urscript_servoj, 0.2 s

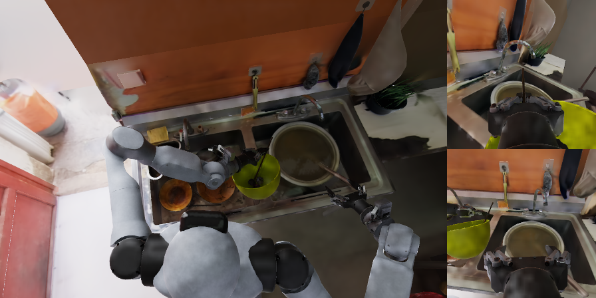R joints -131 51 109 121 50 -35 -54, 297 -462 416, 77 28 -58, 35 -94 2, 90. L joints 149 72 -84 -108 -109 -27 -27, 473 -213 330, 53 -78 -32, -72 -62 31, 5. Camera -19 -43 1409, 41 2 -91, 3 -100 -1
servoj([-2.2847, 0.8846, 1.9027, 2.1179, 0.8797, -0.6032, -0.9401]) # right
rq_move(0) # right
servoj([2.6036, 1.2490, -1.4727, -1.8830, -1.9019, -0.4725, -0.4715]) # left
rq_move(240) # left

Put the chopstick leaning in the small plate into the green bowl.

servoj([2.5952, 1.2402, -1.4750, -1.8990, -1.9029, -0.4701, -0.4771]) # left
rq_move(128) # left
